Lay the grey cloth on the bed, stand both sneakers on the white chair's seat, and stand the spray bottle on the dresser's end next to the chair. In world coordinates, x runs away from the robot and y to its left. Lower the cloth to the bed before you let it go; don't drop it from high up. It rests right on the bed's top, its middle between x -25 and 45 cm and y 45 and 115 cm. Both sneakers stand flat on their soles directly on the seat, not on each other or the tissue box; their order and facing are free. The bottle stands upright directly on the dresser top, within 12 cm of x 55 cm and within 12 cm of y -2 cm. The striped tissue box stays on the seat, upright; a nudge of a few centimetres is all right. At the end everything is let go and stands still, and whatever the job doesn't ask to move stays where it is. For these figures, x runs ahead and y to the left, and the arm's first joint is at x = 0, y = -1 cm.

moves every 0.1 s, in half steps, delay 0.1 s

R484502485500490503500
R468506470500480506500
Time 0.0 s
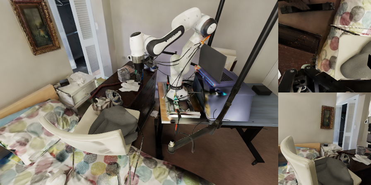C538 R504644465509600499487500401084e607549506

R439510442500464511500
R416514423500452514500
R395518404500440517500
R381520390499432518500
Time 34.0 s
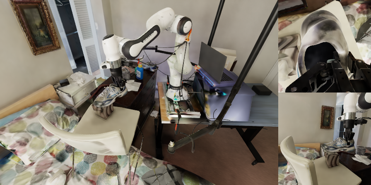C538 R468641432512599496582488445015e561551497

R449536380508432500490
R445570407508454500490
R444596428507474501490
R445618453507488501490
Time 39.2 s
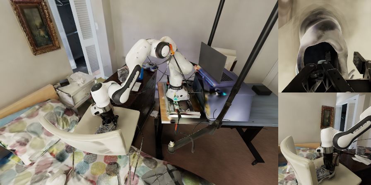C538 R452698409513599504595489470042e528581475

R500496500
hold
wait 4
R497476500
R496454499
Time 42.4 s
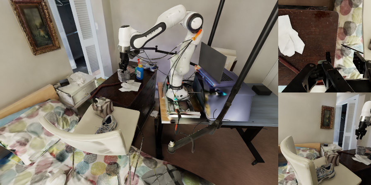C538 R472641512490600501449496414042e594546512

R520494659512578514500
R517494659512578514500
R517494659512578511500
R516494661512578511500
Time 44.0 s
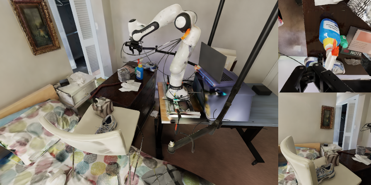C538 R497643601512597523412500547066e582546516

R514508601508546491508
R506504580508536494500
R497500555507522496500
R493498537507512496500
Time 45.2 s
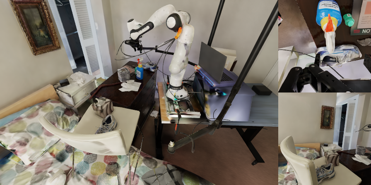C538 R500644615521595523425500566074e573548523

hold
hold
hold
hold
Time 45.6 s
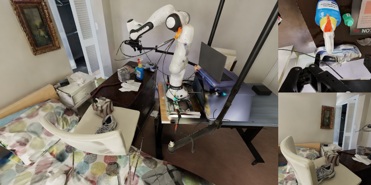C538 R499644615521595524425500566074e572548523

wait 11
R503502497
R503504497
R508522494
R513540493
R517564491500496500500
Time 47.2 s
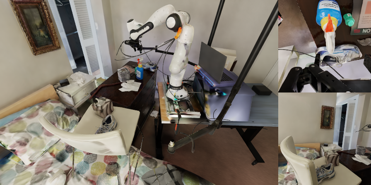C538 R501646614522595523425502566074e573548523

R517578494
R516582501502496504500
R512578508503498506500
R508574518503500506500
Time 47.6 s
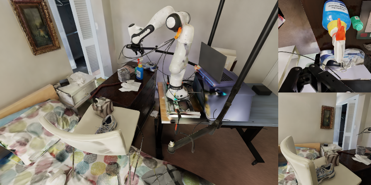C538 R505656612522595522423503564074e572548523

R504572525503500506500
R499564527
R499556527
R495540523504502504460
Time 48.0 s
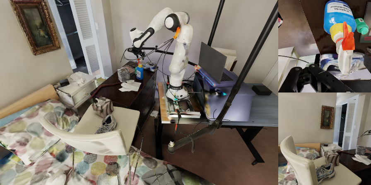C538 R507665613522595522423503563074e571549525

R492524520504502504460
R489514517504502504460
R489510514503502506460
R489508514503502506460
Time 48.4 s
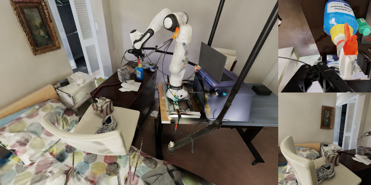C538 R507667614522595522423503564045e569549526

R489508514503502506460
R493510513503502503464
R497510509501502501473
R497510506500500500476
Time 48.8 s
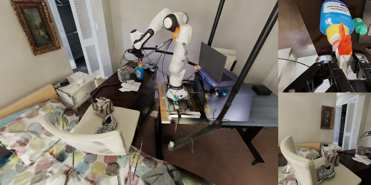C538 R506667615520595524423500564024e569549526

R497510506500500500476
R499510504500500500476
R499510504
R499510501
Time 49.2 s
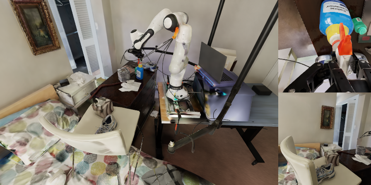C538 R506667615520595524423500564024e570549526

R499510501
R499510501
R499510501
R499510501
R499510501
R499510501
R499510501
R499510501
R499510501
R499510501
R498490496
R498470493
R497440486
R495408479
R495384473
R494368472
R495378473
R496396475
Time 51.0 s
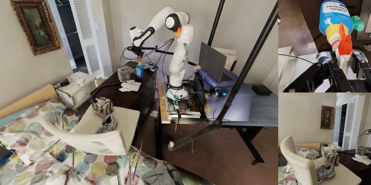C538 R505655613520595525423499564024e573548523

R498424476
R497446480
R497456483
R495460485
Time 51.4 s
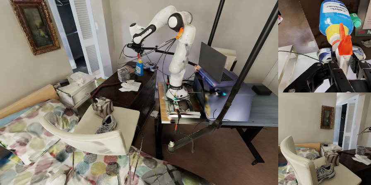C538 R505652613520595525424499565024e576547521

R495460485
R495460485
R497462486
R500472492
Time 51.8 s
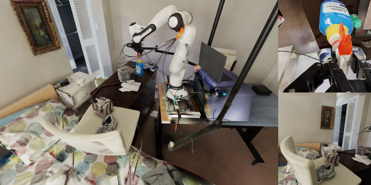C538 R504649611520595524424500565024e576547521

R501484496
R504496498
R503506500
R501508501
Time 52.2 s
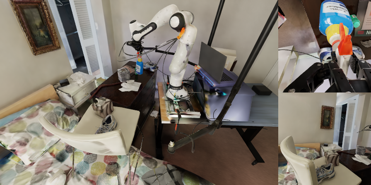C538 R505646611520595524423500564024e578547519

R500508503
R500508503
R491504480500494500490
R483500459500488500490
R467494422500478500490
R457486391500470500490
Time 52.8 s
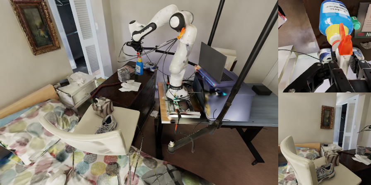C538 R502646607520595524420501560024e579547518

R447478359501462501490
R443474339501456501490
R437476331501452501490
R434482328500452503490
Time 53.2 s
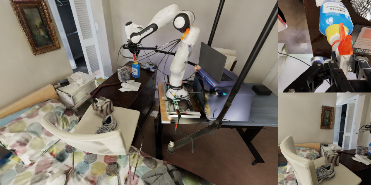C538 R490644585514595528409501542024e582546514

R428490335500450503490
R423498342500450503490
R412506351501450501490
R401512357500450503490
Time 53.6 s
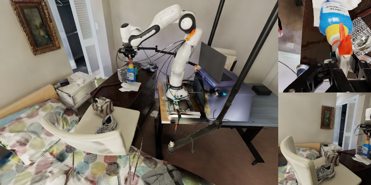C538 R478643559507595530401502517024e584546510

R389520362502450504490
R376524366499450504490
R371530375499454504490
R368534381499456504490
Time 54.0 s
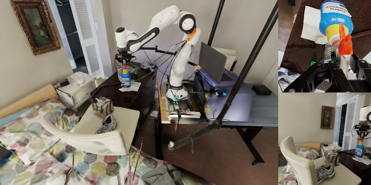C538 R464646536499595531400501491024e578546509

R387552407500464503490
R403568431500472503490
R430578464503484503490
R447582486503492503490
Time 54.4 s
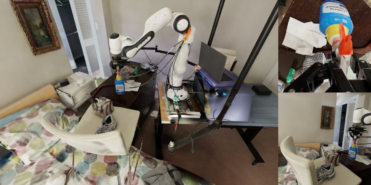C538 R451656522494596529403502475024e566548510

R460568498
R469554501503500506490
R473540502502500507490
R477532503502502507490
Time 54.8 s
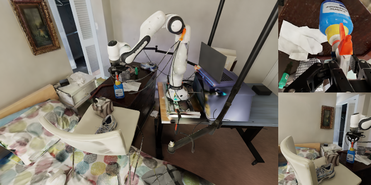C538 R449665521495596529404503473024e560550511

R480518503502502507490
R482510505503502508490
R485510505502502507490
R485510505502502507490
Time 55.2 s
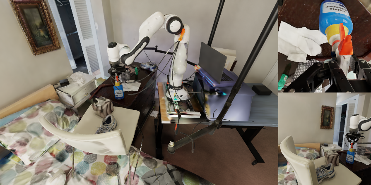C538 R449666521495595529404503473024e559550511

R485510505502502507490
R485510505502502507490
R487510505500502506490
R492508503
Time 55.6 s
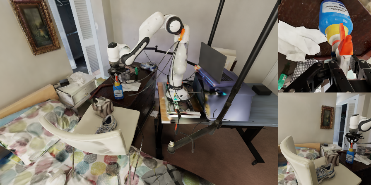C538 R447666521493595530404501474024e558550511

R496508502
R497508500
R500508500
R501508499
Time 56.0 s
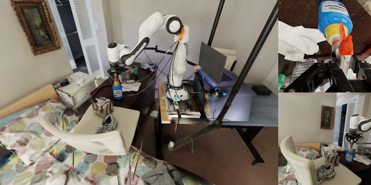C538 R447666522492595530403500474024e558551511

R501508499
R501508499
R501504499500500500514
R501502499
R503502497500500500528
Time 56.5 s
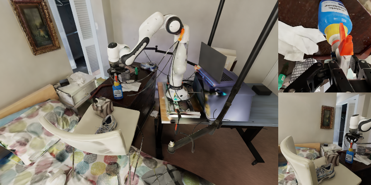C538 R446667522491595530403499474034e558551511

R506500500500500497522
R507498501500500497514
R507494501501500499505
R507494501
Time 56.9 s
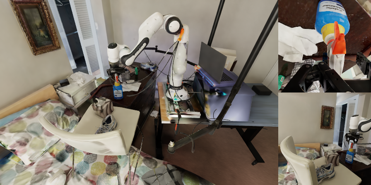C538 R446667522491595530403499474052e557551512

R508494500
R508494500
R508494500
R508494500
R508494500
R508494500
R508494500
R508496500
R507498498
R506500497
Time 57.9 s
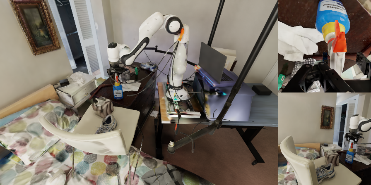C538 R446666522492595530403500474052e558551511

R504502498
hold
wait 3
R503476491
R504450484
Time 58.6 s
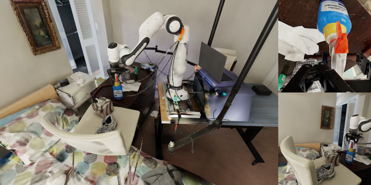C538 R447666522492595530403500474052e559550511

R508412474
R510384463
R528382496501512499500
R545394534506526500500
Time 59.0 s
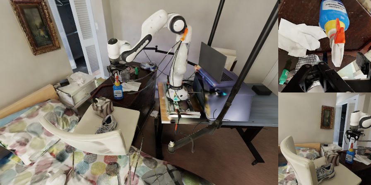C538 R450651520493594533403501477052e567548509

R566430590513542498500
R580462631517556500500
R588490660521564498500
R593508673525570496500
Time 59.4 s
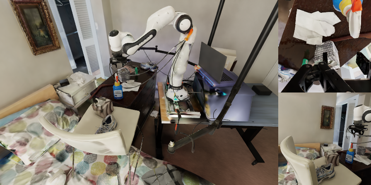C538 R463643538505590543400503505052e574547509

R591522671525570494500
R587530667525570494500
R580544666525568491500
R572558665522566488500
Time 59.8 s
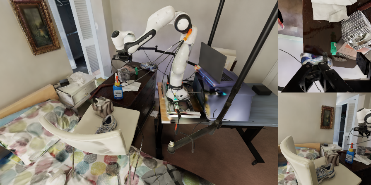C538 R478645561523584549407505536052e572547512

R565572664519564485500
R556580665518564484500
R549582667518566481500
R544586669518566481500
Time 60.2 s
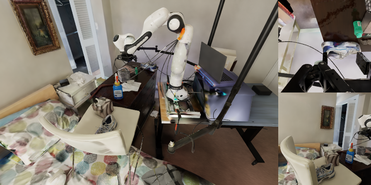C538 R492654585546577545424507565052e563550520

R542588671516566477500
R542590671515568476500
R542590674513568474500
R542594674511568474500
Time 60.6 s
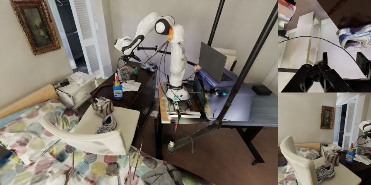C538 R506666613570565530455508589052e545562535

R541598657506560476500
R539600645505554480500
R540598626501536487494
R541596616501520493494
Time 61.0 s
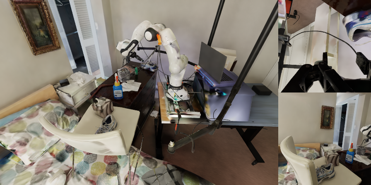C538 R516676632581557514477509597050e535576548

R541586599500510497493
R541580588
R527566573
R519556562497496506500
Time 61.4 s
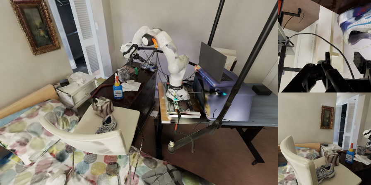C538 R525686644583555509484508598043e532586556

R503542544497496506500
R492532531499494504500
R485526524497494503500
R484524520497494503500
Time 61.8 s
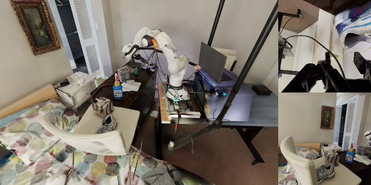C538 R527688647583556509484509598043e532589559

R485524519497494503500
R486524517
R491522516
R495516511
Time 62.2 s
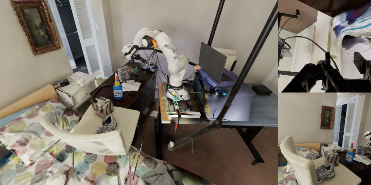C538 R526690648582556510482509598043e532590559

R497510509
R499502504
hold
R500498497
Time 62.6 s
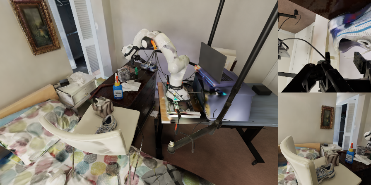C538 R525692650582556511481509598043e531592560

R501498496
R503500494
R501498496
R501498496
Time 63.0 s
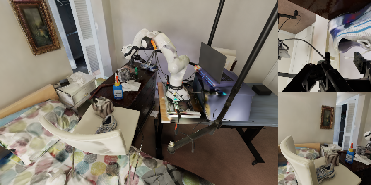C538 R525692650582557510481509598043e531592560

R501498496
R501498496
R503498497
R503498497
R503498497
R503498497
R503498497
R503498497
R503498497
R524506501507506501500
R545516504514510502500
R565528509523516505500
R577534512527518506500
R574536509526516505500
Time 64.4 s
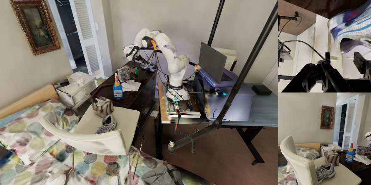C538 R533695651582557509487502599043e533591561

R567534508526514505500
R550530506521510504500
R537528505517504502500
R530528506516500501500
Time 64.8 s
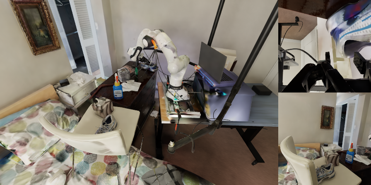C538 R543701652581558509494493600043e534590562

R529528508514498500500
R527528509514498500500
R527528512514498500500
R527528515514498500500
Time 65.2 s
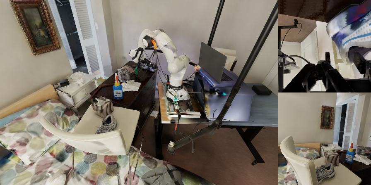C538 R547705652581558510495489599043e535589562

R526530516516498498500e486514495
R519522515513496498500e484514493
R509514514510496495500
R497510509508498497500
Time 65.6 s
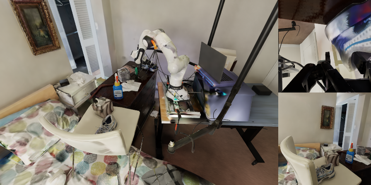C538 R551708653580558513495486599043e534590562

R492506509507498498500
R492506509507498498500
R493506510506498497500
R496506507
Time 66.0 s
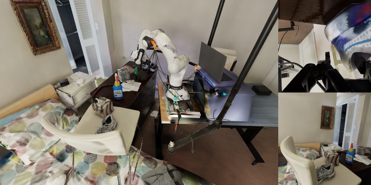C538 R551708653580558514494484599043e534590561

R496506507
R497504509
R499500510
R499498510
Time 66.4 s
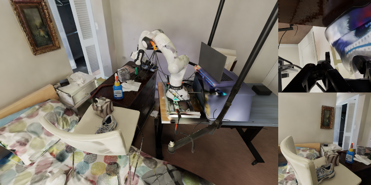C538 R550709653581557515494483598043e533591561

R497496509
R497498506
hold
hold
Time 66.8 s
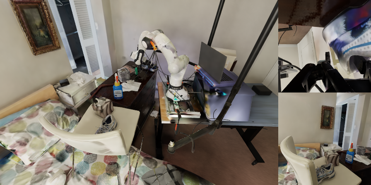C538 R550708654581557516493483598043e533591561

hold
hold
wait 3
R501498499499502501460
R501498499499502501460
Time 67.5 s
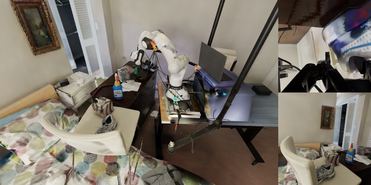C538 R550709654581556516493483598041e533592561

R501498499499500501460
R500498497499500501469
R498500496499500501477
R497500494499500501484
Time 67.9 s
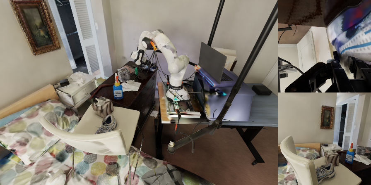C538 R550709654581557515493483598009e533592561

R500496497500500500491
R501496499500502500491
R501494499500502500491
R501496499
R501496499
R500496497
R500496497
R500496497
R499496499
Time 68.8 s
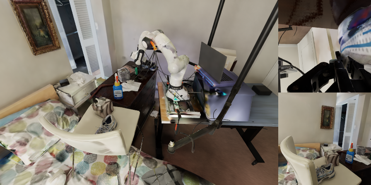C538 R550709654581557515494483598009e533591562

R499496499
R499496499
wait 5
R484492496500498503491
R470484494500496508491
R452476490499494513491
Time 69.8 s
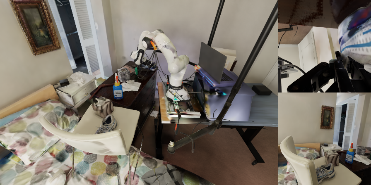C538 R549708654580558515494483598009e533590561

R440474488498492514491
R430474481495488517491
R423476477495486517491e498462465
R418470467496488518491e497460459
